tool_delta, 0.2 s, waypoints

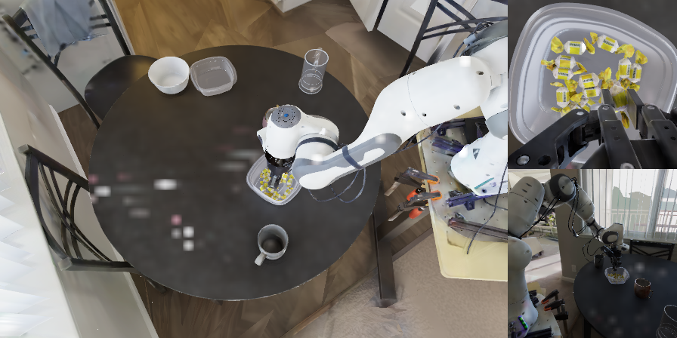R 66 972 459, -1 100 -2, -31 -2 -95, 20. Camera 1053, -1 89 46, 100 1 0

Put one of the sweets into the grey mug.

R471522446503501502481
